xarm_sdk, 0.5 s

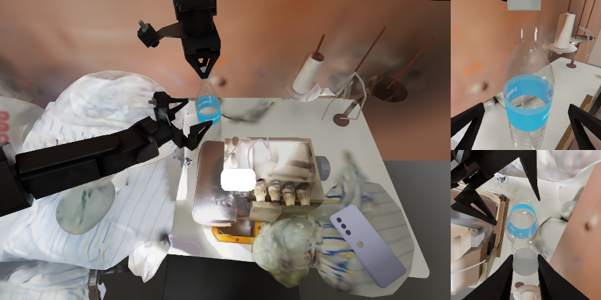R 591 75 278, 0 0 -100, 97 23 0, 27. L 560 102 167, 67 -73 -14, -73 -68 0, 98. Base. Camera 215 25 577, 49 0 -87, 0 -100 0
right.set_servo_cartesian([590.6, 75.4, 277.7, 179.9, -0.2, 103.1])
right.set_gripper_position(231)
left.set_servo_cartesian([560.2, 101.8, 167.2, -178.7, -81.8, -48.4])
left.set_gripper_position(836)
base.move(0.0, 0.0, 0.0)

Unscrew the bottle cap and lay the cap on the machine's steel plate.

right.set_servo_cartesian([558.5, 78.8, 293.9, 179.5, 1.1, 100.4])
right.set_gripper_position(0)
left.set_servo_cartesian([532.7, 148.7, 197.3, -179.0, -80.9, -45.8])
left.set_gripper_position(850)
